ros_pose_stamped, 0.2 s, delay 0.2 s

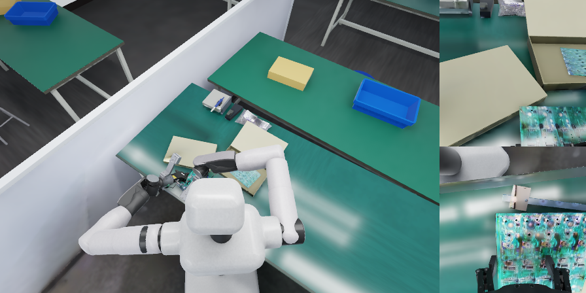R 330 83 59, 5 5 -100, 69 72 7, 70. L 417 167 49, 50 -55 -67, -68 -72 9, 0. Camera -154 14 1256, 53 -3 -85, -5 -100 0
right_pose: {position: {x: 0.3300, y: 0.0830, z: 0.0588}, orientation: {x: 0.374, y: 0.927, z: 0.033, w: 0.015}}
right_gripper: {position: 0.0704}
left_pose: {position: {x: 0.4172, y: 0.1671, z: 0.0492}, orientation: {x: 0.856, y: -0.320, z: 0.361, w: 0.189}}
left_gripper: {position: 0.0000}

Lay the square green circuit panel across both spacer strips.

right_pose: {position: {x: 0.3250, y: 0.1090, z: 0.0538}, orientation: {x: 0.378, y: 0.925, z: 0.038, w: 0.019}}
left_pose: {position: {x: 0.4072, y: 0.1876, z: 0.0454}, orientation: {x: 0.854, y: -0.324, z: 0.355, w: 0.197}}
